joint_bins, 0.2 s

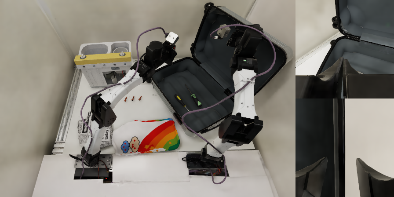R joints -13 92 102 -13 7 -88, 472 -473 479, 94 -34 -5, 4 -4 100, 50. L joints -44 127 130 -11 -1 -1, 475 -142 354, 74 -67 -12, -67 -74 2, 0. Camera -174 -17 949, 53 2 -85, 1 -100 -2

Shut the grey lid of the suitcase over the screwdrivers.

128 128 128 128 128 128 146 128 133 137 125 129 128 0
